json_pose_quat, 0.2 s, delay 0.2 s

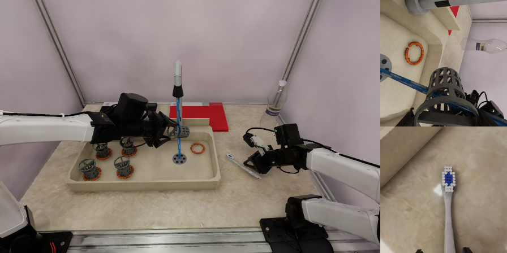R 230 -311 65, 49 45 -75, 63 -77 -5, 28. L 289 -13 188, 43 -74 -51, 25 -45 86, 58. Camera -199 -35 638, 75 -7 -66, -7 -100 2
{"right": {"position": [0.230, -0.311, 0.065], "rotation": [0.144, -0.883, -0.306, -0.326], "gripper": 0.028}, "left": {"position": [0.289, -0.013, 0.188], "rotation": [0.476, 0.840, 0.223, 0.130], "gripper": 0.058}}

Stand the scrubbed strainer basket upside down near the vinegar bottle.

{"right": {"position": [0.246, -0.280, 0.112], "rotation": [0.292, -0.887, -0.197, -0.297], "gripper": 0.086}, "left": {"position": [0.291, -0.030, 0.188], "rotation": [0.563, 0.793, 0.192, 0.128], "gripper": 0.017}}
